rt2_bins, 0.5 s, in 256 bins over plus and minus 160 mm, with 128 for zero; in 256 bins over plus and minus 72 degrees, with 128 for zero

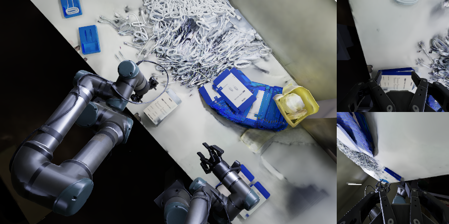R 279 -168 136, 0 82 -57, -81 -34 -49, 55. L 261 202 73, 0 -26 -97, 100 0 0, 88. Camera 241 30 1283, 3 3 -100, 74 -67 0

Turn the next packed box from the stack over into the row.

0 120 223 99 119 80 165 95 128 128 128 128 128 128 0
